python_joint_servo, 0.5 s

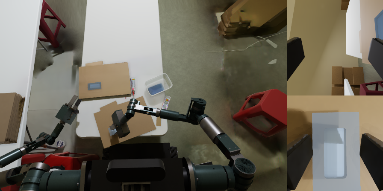R joints -38 104 8 -64 64 67 -37, 274 153 37, -14 41 -90, 94 34 1, 51. L joints -65 -26 126 -109 122 44 -70, 451 378 147, 89 -46 1, 1 0 -100, 70. Camera 61 -16 1291, 33 -2 -94, -3 -100 1
right.servo_j([-0.662, 1.822, 0.141, -1.114, 1.120, 1.178, -0.645])
right.gripper.move(0.051)
left.servo_j([-1.131, -0.449, 2.204, -1.898, 2.124, 0.773, -1.229])
left.gripper.move(0.070)

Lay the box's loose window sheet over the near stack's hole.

right.servo_j([-0.708, 1.825, 0.157, -1.084, 1.080, 1.172, -0.675])
right.gripper.move(0.049)
